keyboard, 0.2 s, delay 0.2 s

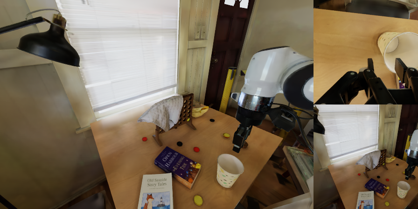R 297 377 331, -6 99 -9, -75 -11 -65, 39. Camera 532, -3 47 88, 100 5 0

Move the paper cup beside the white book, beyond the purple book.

> f4 w2 e2 j1
